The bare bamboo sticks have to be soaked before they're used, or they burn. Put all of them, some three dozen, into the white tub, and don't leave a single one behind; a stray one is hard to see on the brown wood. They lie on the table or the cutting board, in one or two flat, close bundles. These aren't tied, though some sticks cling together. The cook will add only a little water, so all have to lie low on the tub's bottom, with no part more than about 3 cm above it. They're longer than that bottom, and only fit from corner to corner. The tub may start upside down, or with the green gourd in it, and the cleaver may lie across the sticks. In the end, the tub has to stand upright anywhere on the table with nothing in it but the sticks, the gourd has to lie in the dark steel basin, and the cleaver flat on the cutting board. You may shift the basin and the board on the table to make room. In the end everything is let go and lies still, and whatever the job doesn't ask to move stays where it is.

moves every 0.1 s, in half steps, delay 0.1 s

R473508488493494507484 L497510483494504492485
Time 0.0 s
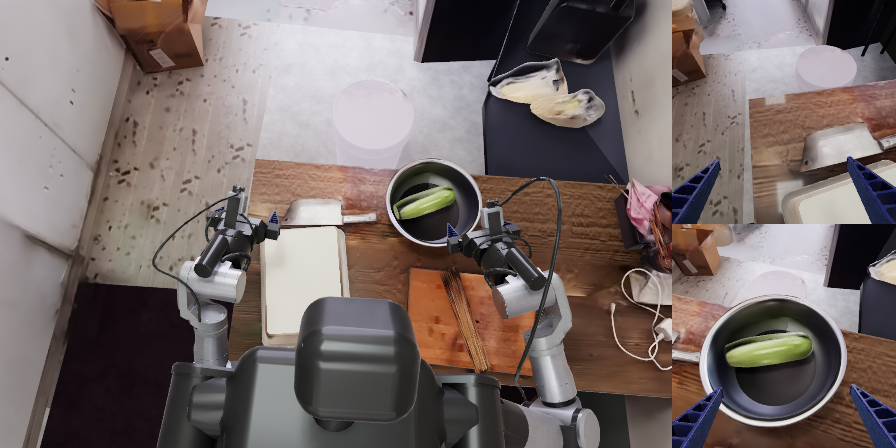C570 R580778353481558579597501523104e606750238 L449776361517556581598500480104e431774254

R446518476486488515485 L495520465485508483485
R441520475485488516492 L485522461484506485492e437488479
R443520473483488515484 L486520462485508483484e430482475
R438520472482488516484 L486526459485510483485
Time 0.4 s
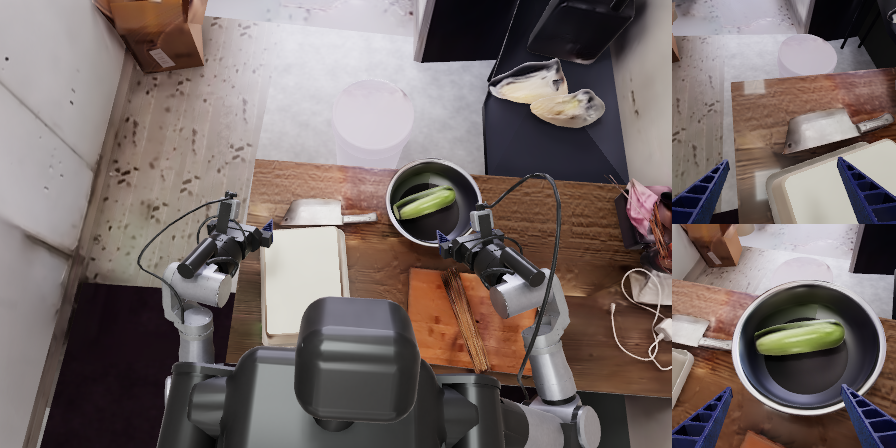C570 R569782348468564570594515530082e606750239 L449779353530561573595484474081e424772251

R441518475485488516492 L485524464485506483492
R443520473485488516484 L485524464484506485484e463486479
R438522472484486517485 L487524461483508484485e461484477
R441520475485488516491 L486524462485508483493
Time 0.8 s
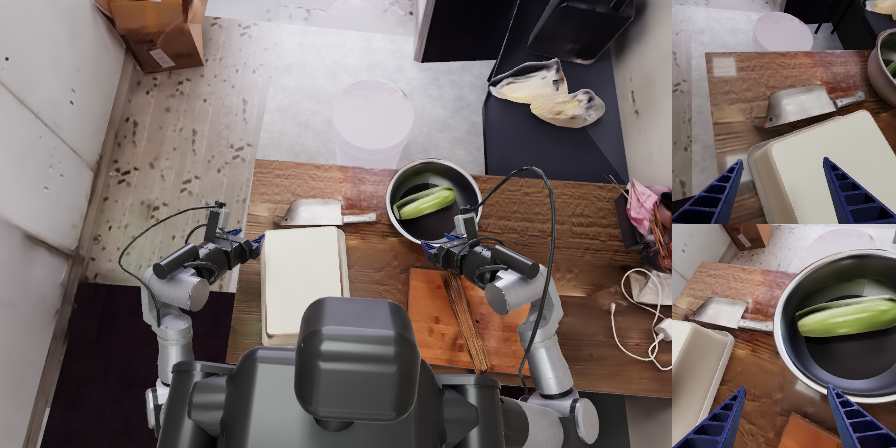C570 R556786342453566559588531536060e606750242 L448784345543564563590469470060e417770246

R443520473483488515483 L486524462485508483484
R437520471482486516485 L486526459483508484485
R441518475485488516492 L488524464484506485492
R441520475485488516484 L488524464484506482484
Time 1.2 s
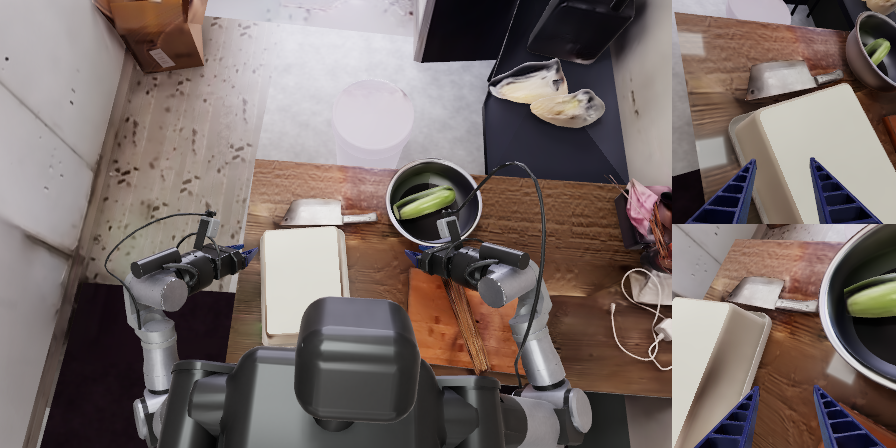C570 R545790337442566548582543539045e604752246 L446788337554564554584456469045e413768243

R437522471484488517484 L489524459484508482485
R441518472484488517492 L486524462484508485492
R441518472483486515484 L489522462484508482484
R441520475483488515485 L490522461484508482485e473482488
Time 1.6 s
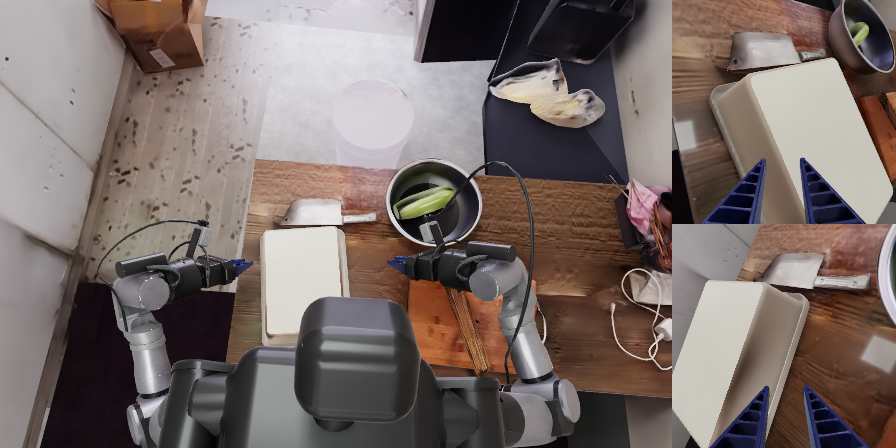C570 R532794331431563534572557540026e600755249 L445792329566562543575442469026e411767241

R444518475485488516492 L488522464484508485493e468480487
R466512484490492510500 L492518476490504490500
R473508488493494507484 L495514482493502493485
R470508485493494507484 L498510479493504490485
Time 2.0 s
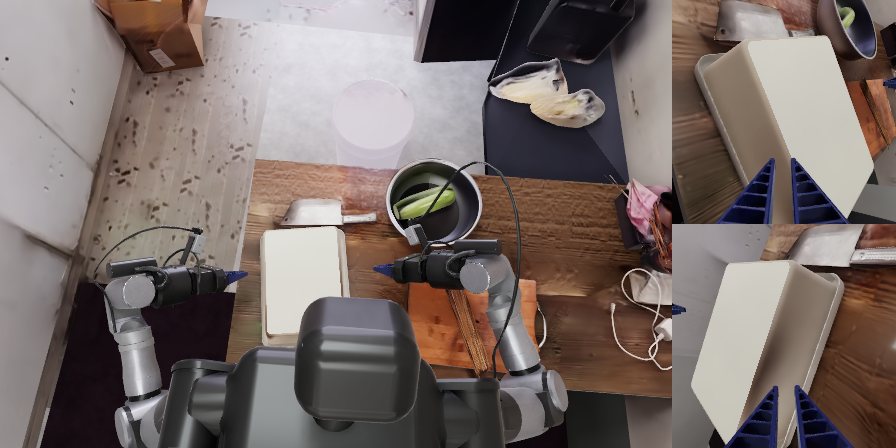C570 R523797327423559523563567539004e596758252 L443796323574558534567432472003e406764240

R471510487493494507500 L497510480493504490500e480486495
R477508489493496507500 L494510486494504495500e474482495
R481506491493496504500 L495510487494504497500
R484504491496496504500 L498506490496502496500
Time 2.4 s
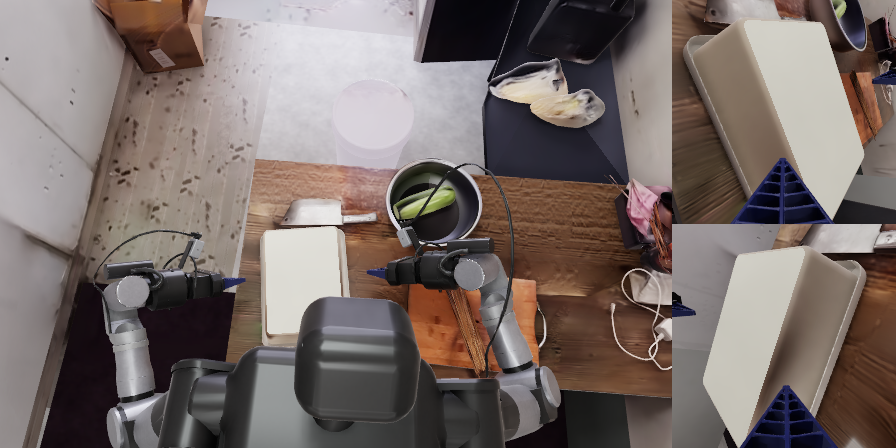C570 R518798325420557518559572538000e594760254 L443798320577556530563427473000e404762239

R486502495496496504500 L498504490496502496500
R487504493 L500504492
R486502495497498503500 L498504493497502497500e484488496
R487504493497498503500 L500504492497502494500e481486496
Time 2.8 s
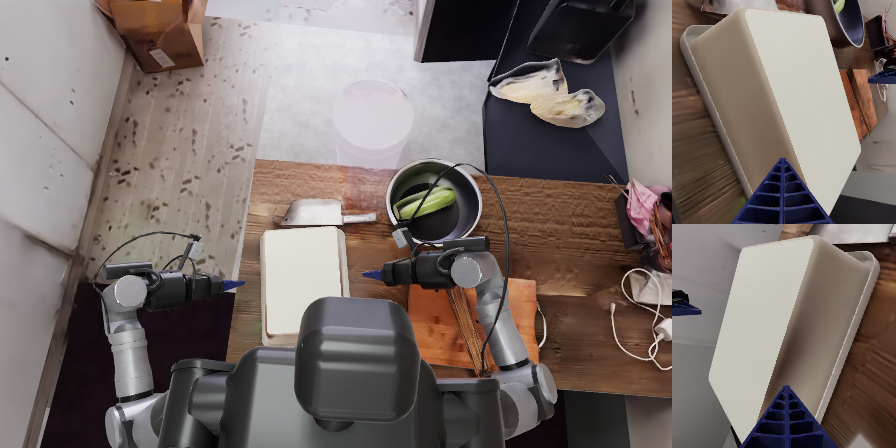C570 R516799323418555515556574537000e593760255 L443798318579555528561425474000e403762239

R490502496 L497506492
R494500497 L498504496
hold
hold
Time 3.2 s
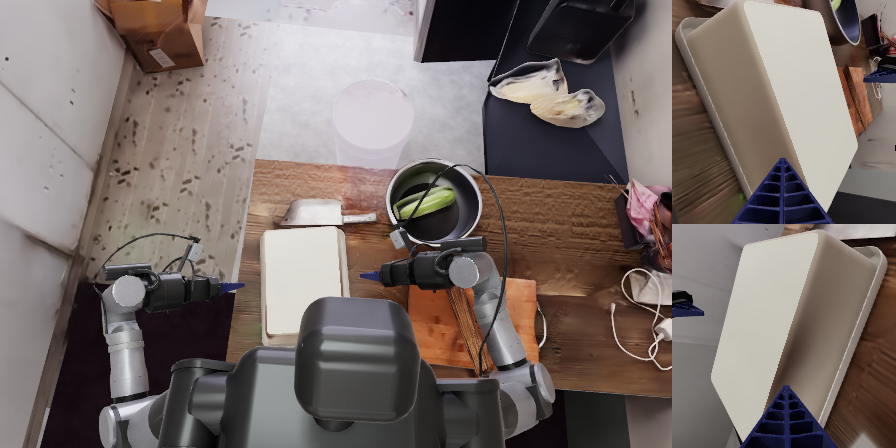C570 R514799323417555514556575536000e592761255 L442799317580554526559424474000e401760239

hold
R492530500 L506528503
R486558503 L513558504
R486570500 L516568504
R486564500 L517562505
R484554502 L517552505
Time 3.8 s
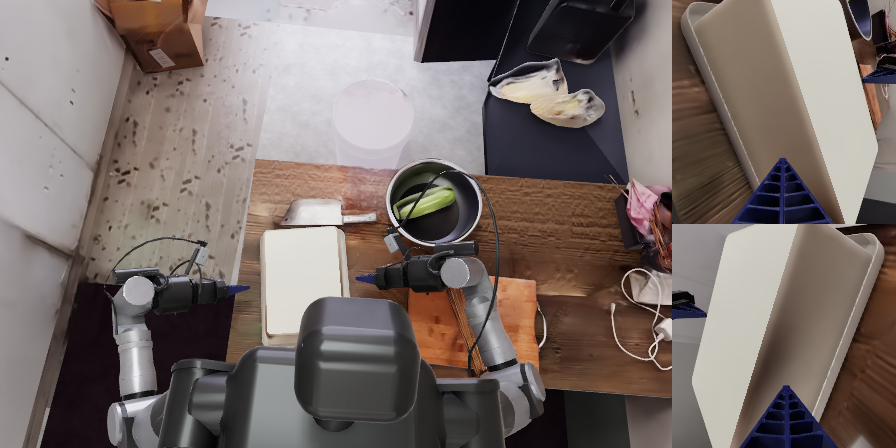C570 R512810323417554514555575537000e588763255 L444810318580554526560424474000e404762240

R487544502 L516542504
R490534502 L513534504
R494518500 L509518503
R489510500 L511508502
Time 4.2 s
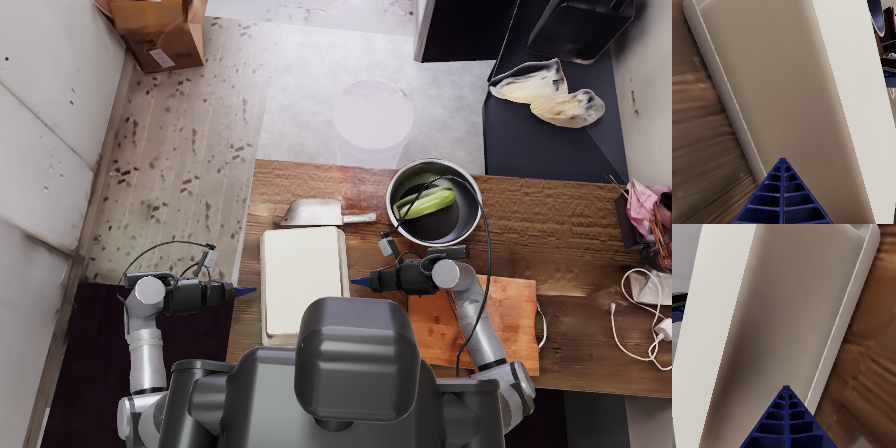C570 R509818323417554514555575537000e584765256 L447818318580554526559424474000e407765242

R483508501 L517508502
R482508499 L520506502
R487506499 L516504504
R489506500 L513504504
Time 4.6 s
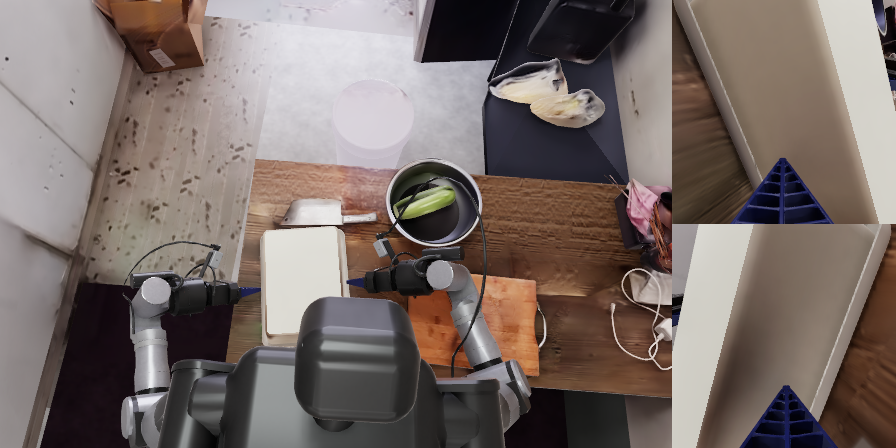C570 R506820323417554514555575537000e583766256 L450820319580554526559424475000e409765242

R489504500 L514502502
R487502499 L514502502
R487500499 L514500502
R487500496 L514500500
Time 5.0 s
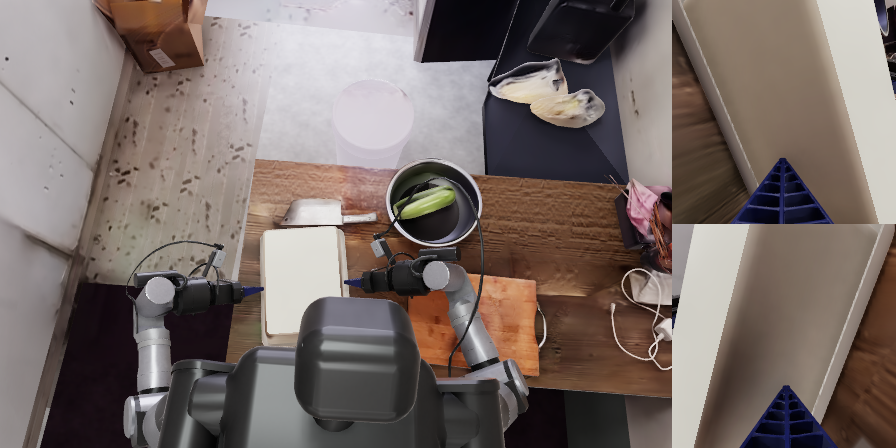C570 R505821324418555515556574536000e582767256 L451821319580554527560424475000e409766242

R487498496 L514500497
R489498495 L514500497
R489498495 L514500497
R487498493 L514498497
R487498493 L514498497
R489498495 L514500497
R489498495 L514500497
R487498493 L514498497
R487498493 L514498497
R489498495 L514500497
R489498495 L514500497
R487498493 L514498497
R487498493 L514498497
R487492493499498504500 L514494497
R487488493 L514488497498502496500
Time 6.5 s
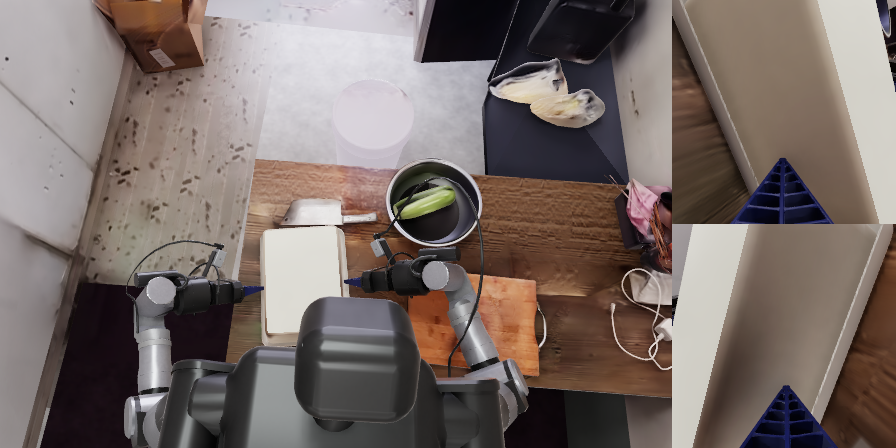C570 R505821324418555515557574536000e582767256 L451821320579555527561425475000e409766242

R487478493495500506500 L514478497497502494500
R487468493493500507500 L513470498496502493500
R489458495496500507500 L514460500497500492500
R487454496496502507500 L514456500497500492500
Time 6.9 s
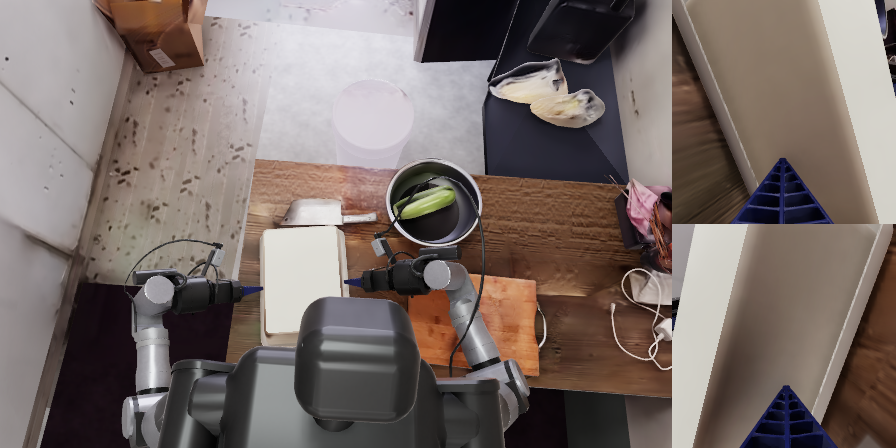C570 R505817323417555514556576533000e583766256 L451817319580554526560423478000e408765242

R487446493493502510500 L513448498495502490500
R488442492490502510500 L513444498494502489500
R489440495492502509500 L513440501494500489500
R487440493493502510500 L513440501495500490500
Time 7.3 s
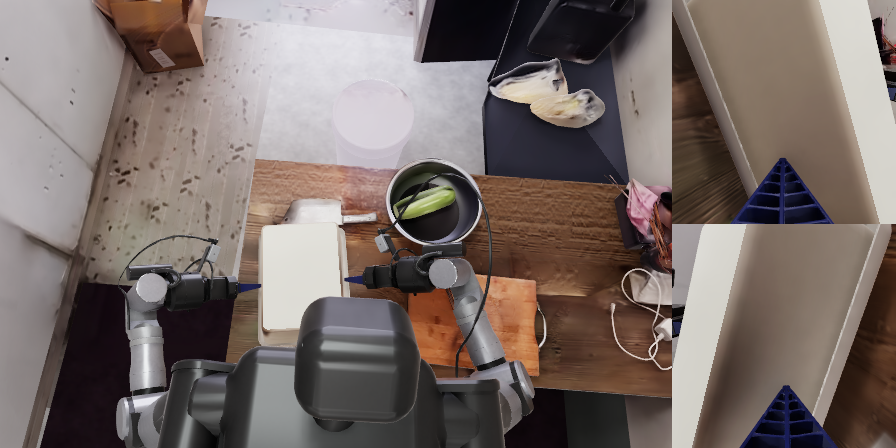C570 R505809323416552513554580527000e584765256 L451808319582552525556419483000e406764242

R487438493493502510500 L511440500495502490500
R487438493493502510500 L513442498494502489500
R489440495493502510500 L514440500494502489500
R490440493492502509500 L513440498495502490500
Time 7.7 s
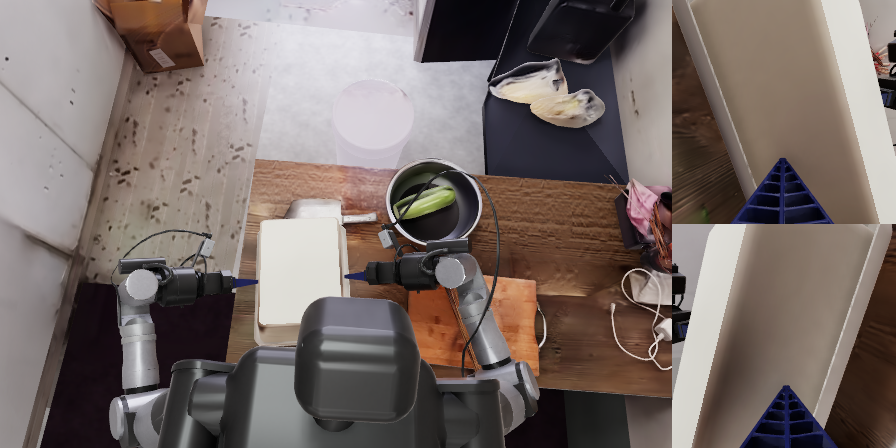C570 R505798322414549513551584520000e586764256 L451798319584549523552416489000e404762243

R488438492492502509500 L513440498495502490500
R487436493493502510500 L513442498494502492500e475480506
R489448495496500510500 L513452498496502493500e473480505
R489460495499500507500 L514466494496504493500
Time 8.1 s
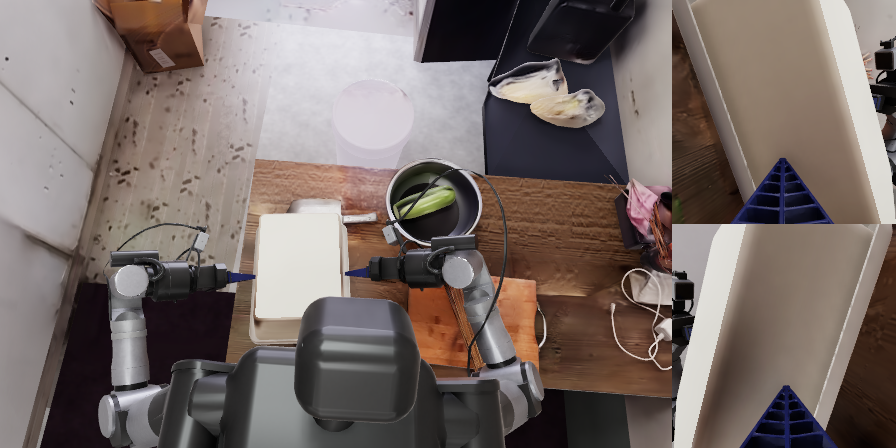C570 R505788322413547513548587513000e588763256 L451787320586546522549413493000e400760244

R490474496 L514480494498504493500
R489484495 L514488497
R489490495 L514490497
R489490495 L514490497
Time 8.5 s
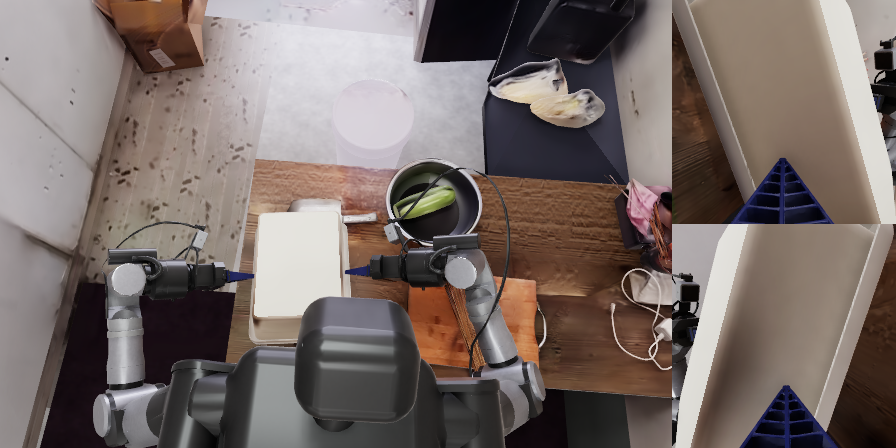C570 R505785322412546514548587512000e589763256 L451785319586546521548412495000e398758244

R489490495 L514490497
R489490495 L514490497
R489490495 L514490497
R489490495 L514490497
R489490495 L514490497
R489490495 L514490497
R489490495 L514490497
R489490495 L514490497
R489490495 L514490497
R489490495487502505500 L514490497490496493500
R489490495476508508500 L514490497478490491500
R489488495464516510500 L513490495464484488500
R489490495451524511500 L513492495451480485500
R489490495448524512500 L513494495450478483500
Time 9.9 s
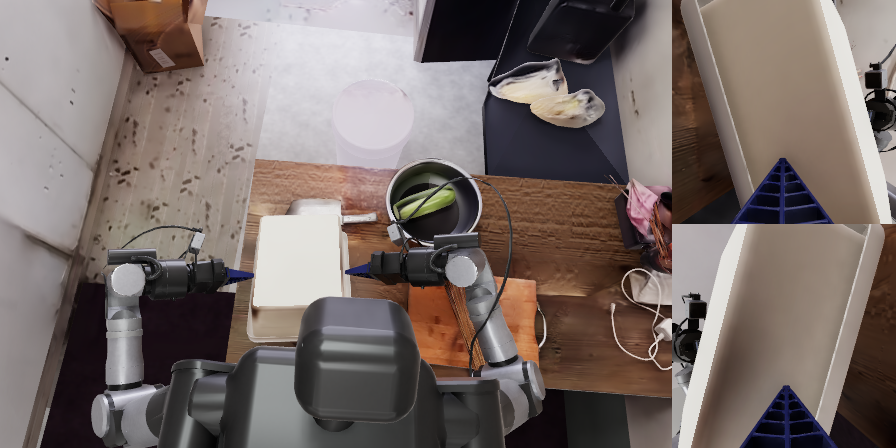C570 R505785322412547513545588487000e589763257 L451785319586546521542412520000e398758244

R487490496449524513500 L513494495451478485500
R487488496449524513500 L513494495451478485500
R489490495448524512500 L513494495450476483500
R489490495448524512500 L514494494449476485500
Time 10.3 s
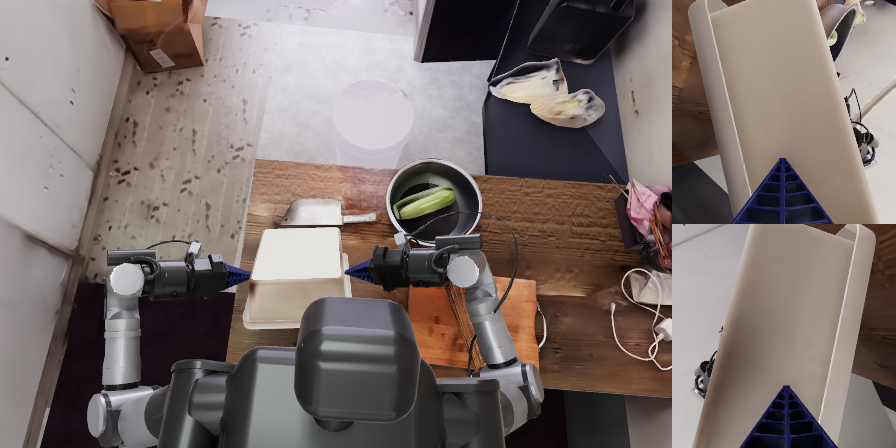C570 R505785322412547513533577445000e588763256 L451785320586546521526423559000e396756243

R487490496449526513500 L513494493449478485500
R489490498449526513500 L514492494451478485500
R489488495449524513500 L513494495451478485500
R489488495449524513500 L513494493451478485500
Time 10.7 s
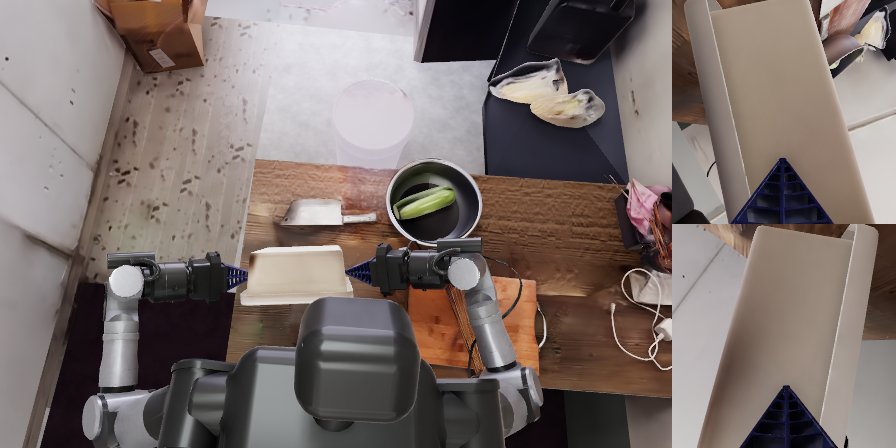C570 R505785322412546513511546412000e588764254 L451785320586546521502455589000e395755242

R489488495449524510500 L511494494449478485500
R489488495449524510500 L513492493449478485500
R489490495451522511500 L514492494451478485500
R490492493451524511500 L515492492451478485500
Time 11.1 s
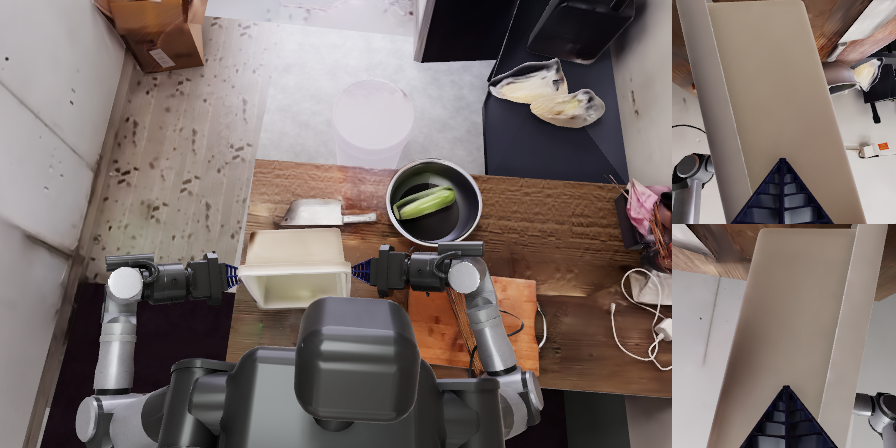C570 R504785322412546512490508401000e588764252 L451785320586546521480493598000e393753240

R490490496448524512500 L515492492449478485500
R489490495449524510500 L515492492449478485500
R489490495451524511500 L515492492451478485500
R488490492451524511500 L515492492451478485500
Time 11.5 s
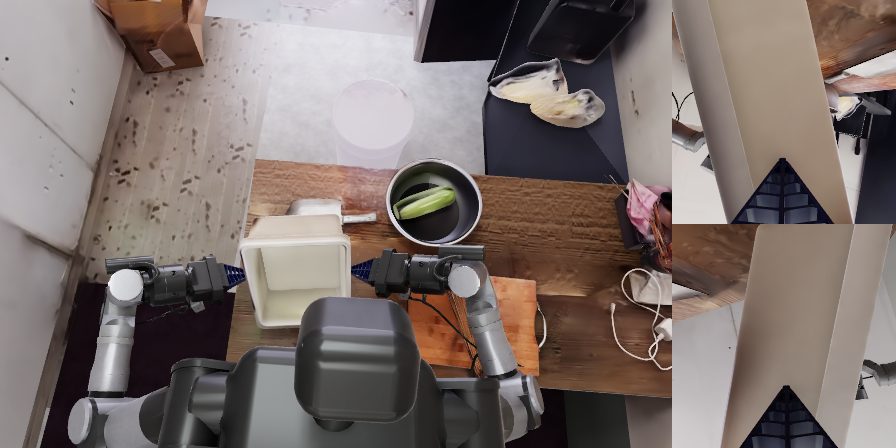C570 R505785322412546513473473408000e588764250 L451785320586546521463528589000e391750239

R489490495449524510500 L517492491450478483500
R489490495451522511500 L517492491450478483500
R489490495451522511500 L517492491449478485500
R489490495449524510500 L517492491450478486500
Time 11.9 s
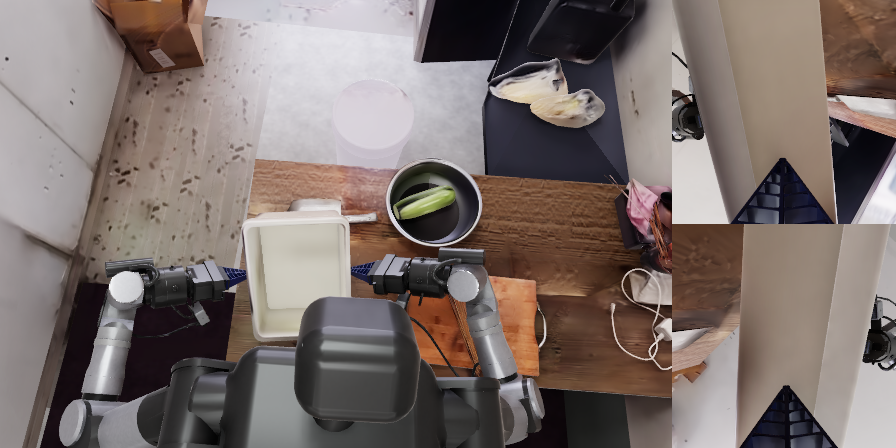C570 R505785322412545513459439432000e588765248 L451785320586546521452562562000e389747238

R487490493449524510500 L514492491451480485500
R488492492451524511500 L514492491450480483500e496494499
R487490493451524511500 L514494494449478485500e496494499
R489490495461518510500 L514494494461482488500
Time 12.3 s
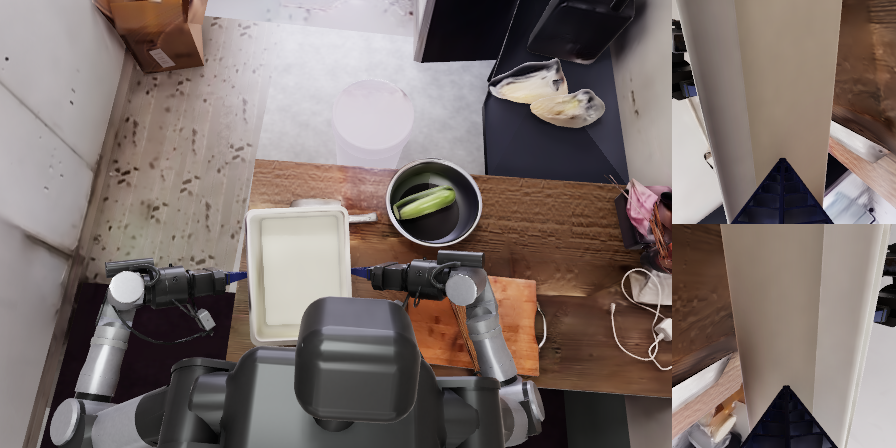C570 R505785322412545513453417471000e588765247 L451785320587546521451584523000e387744238

R489490495473510508500 L514492491473488491500
R489490495486504506500 L515492490486496492500
R489490495 L515492492497502494500
R489490495 L514492494
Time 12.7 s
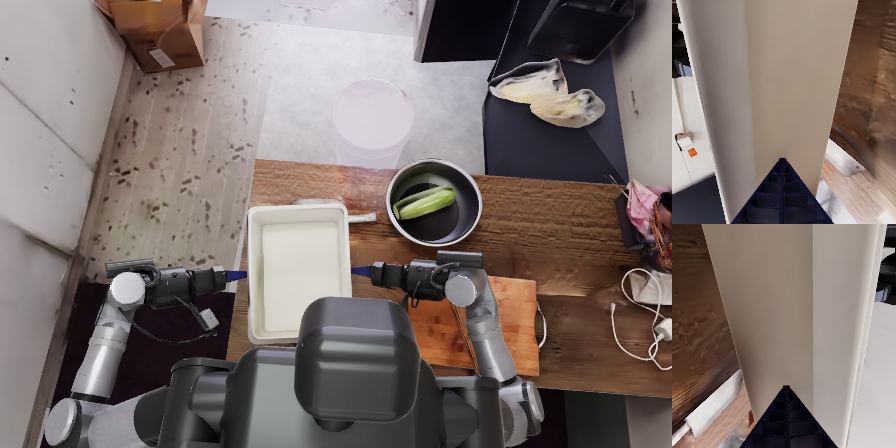C570 R505785322412545513453412490000e588765247 L451785320586546521452588504000e386743237

R489490495 L514492494
R489490495 L514492494
R489490495 L514492494
R489490495 L514492494
R489490495 L514492494
R489490495 L514492494
R489490495 L514490494
R489490495 L514490494
R489490495 L514492494
R489490495 L514492494
R486504492497500503500 L513504493
R483518489496502502500 L508518491496502496500
R478540482490504502500 L504540487490498496500
R474554481487504502500 L501556487489498498500
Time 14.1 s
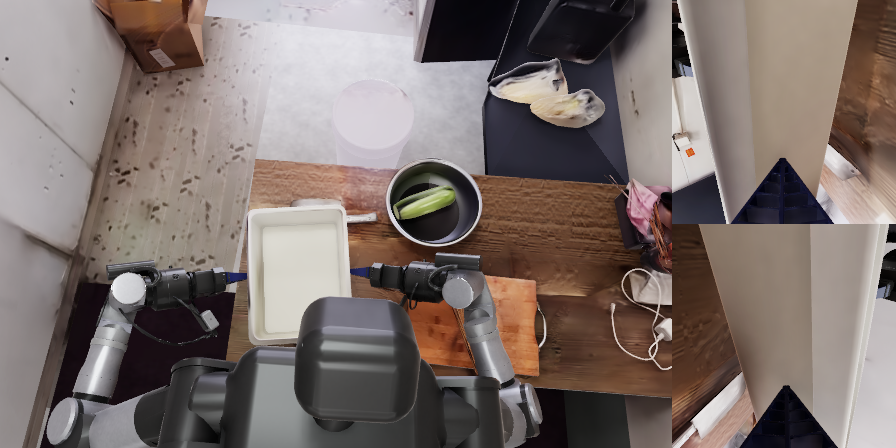C570 R504789322412546514453412493000e586766245 L450789319586546521453588502000e386744237

R474562478487506502500 L500562486487498499500
R475560480489506503500 L500560489489496498500
R474560478486506503500 L501560487489496498500
R475556482487506502500 L501554487489498498500
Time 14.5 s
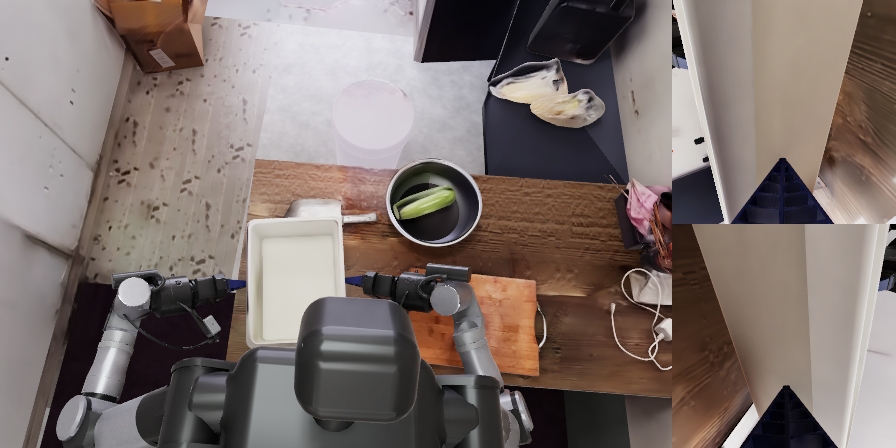C570 R502802319414548516452412503000e582768241 L448803317585549520452587492000e389747238

R478534485492504503500 L504532493493500496500
R481526485494502503500 L508524494494500497500
R481526488494502503500 L508526494494500497500
R481526488493502502500 L508526494496500496500
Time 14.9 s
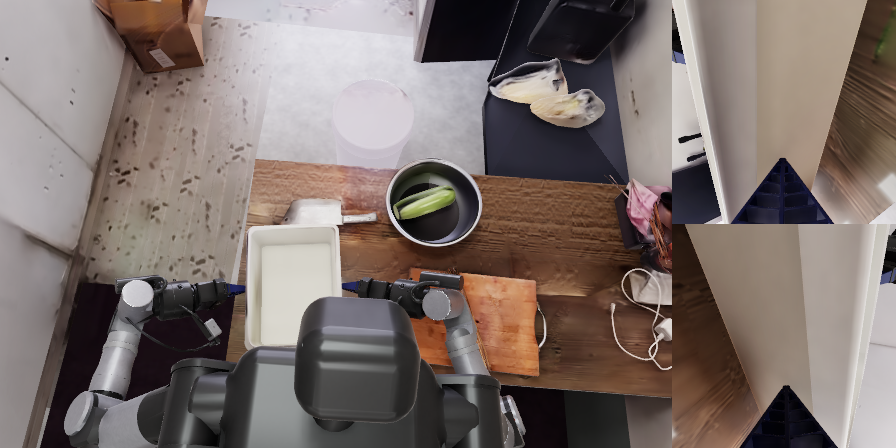C570 R500812317415549517452413510000e578769238 L446812316584550519452586485000e390750240

R481518488494502503500 L508518494496500496500
R483514489 L511514494
R484510491496500502500 L511510494497500497500
R484506491 L511508494
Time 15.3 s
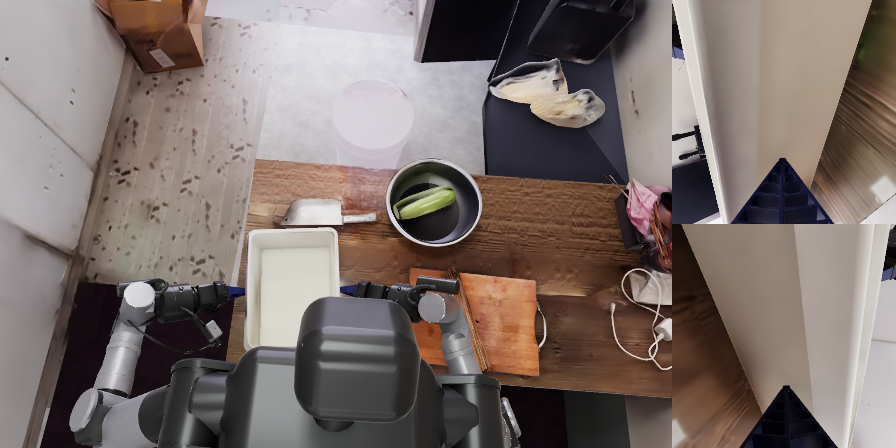C570 R499817317415550518452414514000e576770237 L445816315584551519452586483000e392751241

R484506491497500503500 L511508497
R484506491 L511508497497502497500
R484506491e506498503 L510506495
R484504493497500503500e507498504 L510504495
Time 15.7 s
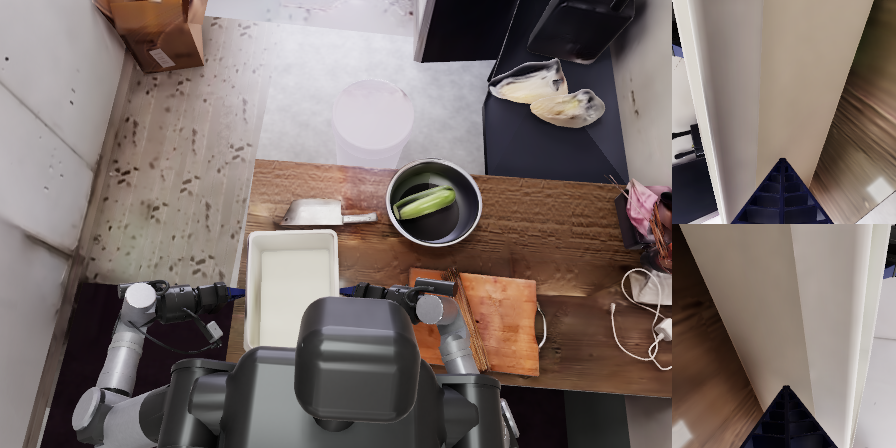C570 R498819316416551518452414516000e576770237 L444819315584551519452586481000e392752241

R486500492 L513500495
R487496493 L514498497
R488496492 L515498495
R488496492 L515498495
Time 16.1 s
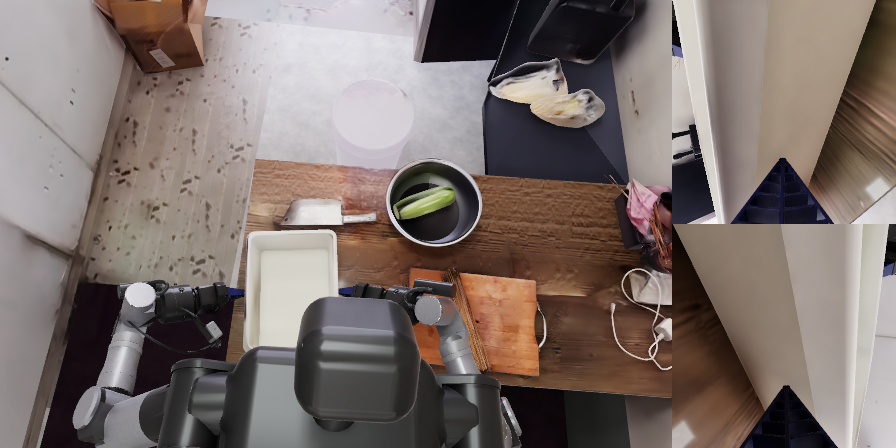C570 R498819316416550518452414517000e577770237 L444819315584551519452586481000e392752241

R488496492 L515498495
R488496492 L515498495
R488496492 L515498495
R488496492 L515498495
R488496492 L515498495
R488496492 L515498495
R488496492 L515498495
R488496492 L515498495
R488496492 L515498495
R493498493 L510500495
R497500492 L507502496
R507500493 L496500496
R520500494 L484498496
R547490500 L459488500
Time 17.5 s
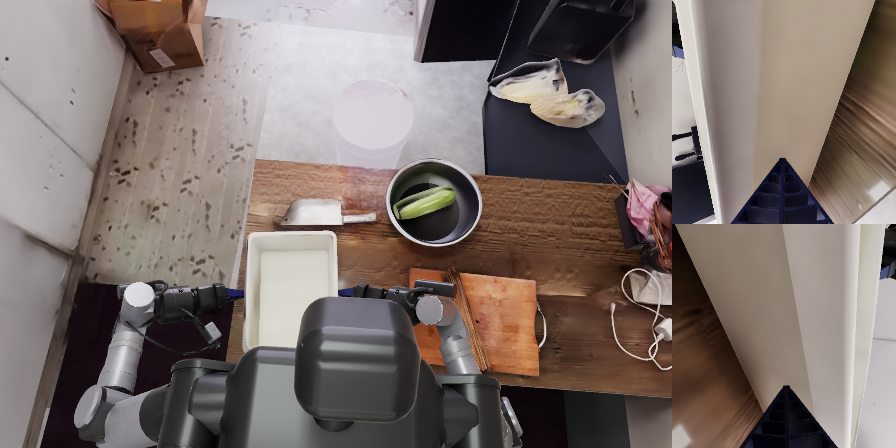C570 R498819315415549517453413516000e578769237 L443819314585550518453586482000e392752242

R567482502 L438476502
R547486503 L455482504
R538458500514492497500 L462458503513506504500
R545426499527484495500 L453424500527516506500
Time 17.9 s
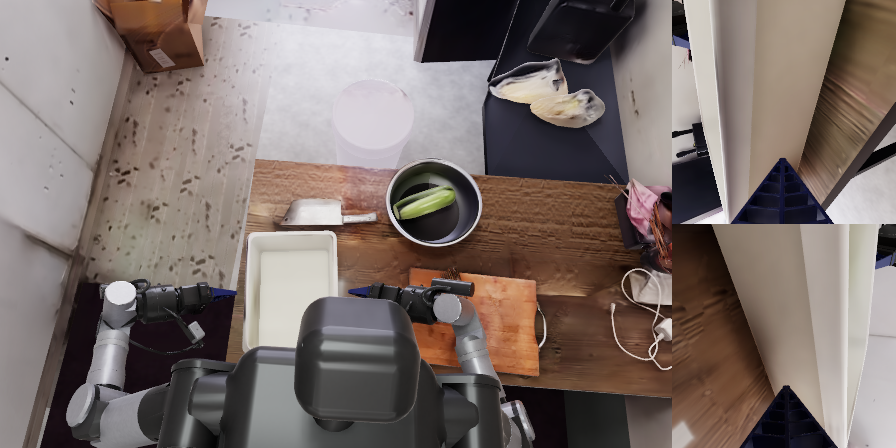C570 R508815315415549517452413514000e584767236 L434815314585550518453587484000e389749243

R555414505534482493500 L441412502531518508500
R552414503534482493500 L445414500530518506500
R552414503531484493500 L445414500531518508500
R552414503531482493500 L445414500531518508500
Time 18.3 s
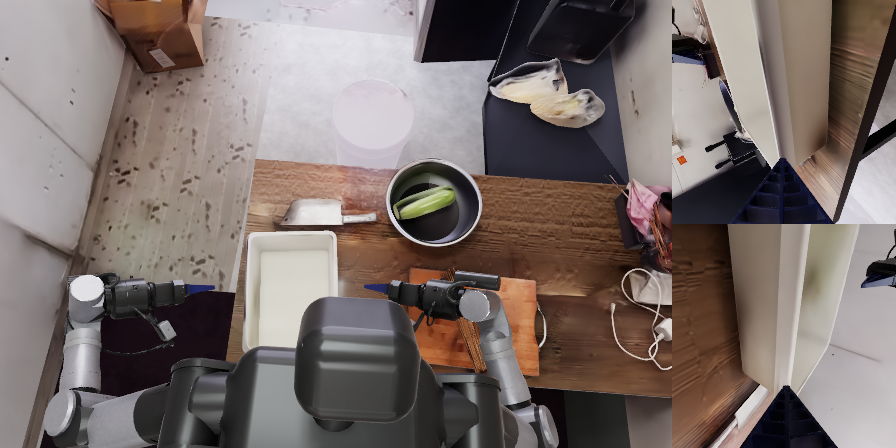C570 R518797315414549517449415487000e592761235 L423797314585550518448585510000e384742242

R533450503559466487500 L467450500557532512500
R511488502583454482500 L489488500583546517500
R500500500586450485500 L501500501588550517500
R503498503587450483500 L500496506588552517500
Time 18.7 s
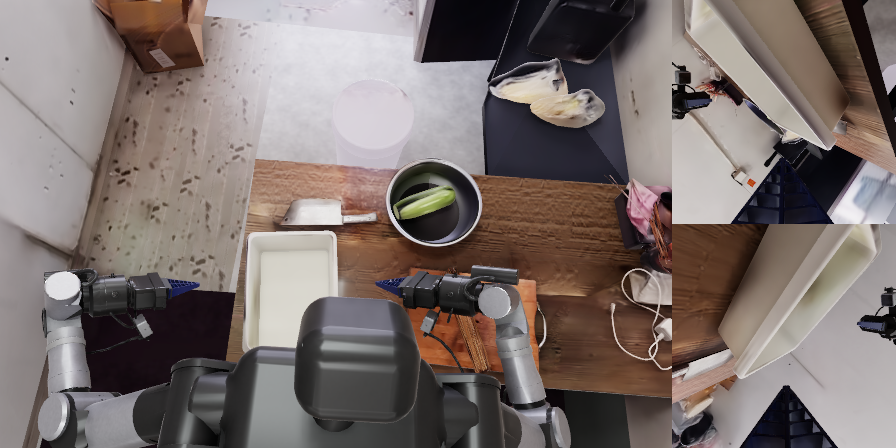C570 R523789315415550516456447428000e596759236 L417789314585550518453554570000e384741243

R503498506587450483500 L500498503587552519500
R502498504587450483500 L500498503587550519500
R502498504587450483500 L500498503588550517500e500500511
R503498503587450483500 L500498503588552517500e495494511
